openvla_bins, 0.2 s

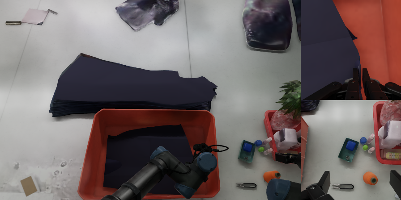R 555 223 937, 0 6 100, 100 1 0, 88. L 230 348 1179, 3 35 93, 98 17 -10, 9. Camera 1277, 0 -47 -88

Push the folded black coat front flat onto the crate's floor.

128 128 128 128 128 128 254 128 129 129 128 128 128 0
